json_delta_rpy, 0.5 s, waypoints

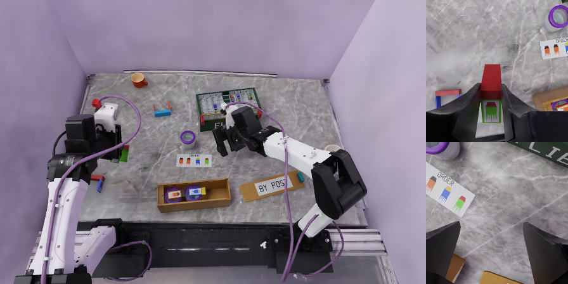R 333 -68 107, 52 41 -75, 54 -84 -8, 84. L 254 293 236, 75 -14 -65, -18 -98 0, 26. Camera -164 16 965, 51 -3 -86, -1 -100 2

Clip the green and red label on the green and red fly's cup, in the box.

{"right": {"position": {"x": 12.6, "y": 150.3, "z": -4.1}, "rotation": {"roll": 20.0, "pitch": -24.7, "yaw": 11.2}}, "left": {"grip": 0.00}}
